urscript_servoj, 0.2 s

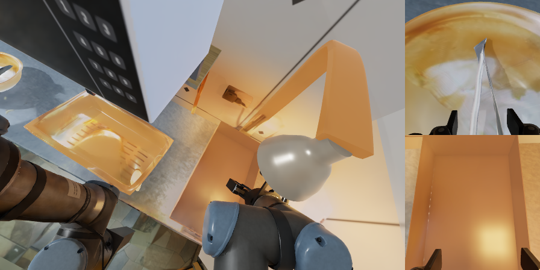R joints 16 -98 108 -108 -62 -71, 378 -675 301, 49 2 -87, -1 -100 -3, 87. L joints -23 -87 -141 -33 68 65, 367 559 73, 41 -2 -91, 0 -100 2, 59. Camera 176 -459 772, 56 -1 -83, 39 -88 27
servoj([0.2773, -1.7020, 1.8803, -1.8802, -1.0783, -1.2478]) # right
rq_move(1) # right
servoj([-0.4031, -1.5267, -2.4588, -0.5713, 1.1789, 1.1279]) # left
rq_move(84) # left

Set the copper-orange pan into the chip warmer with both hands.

servoj([-0.4064, -1.4448, -2.4152, -0.6922, 1.1808, 1.1247]) # left
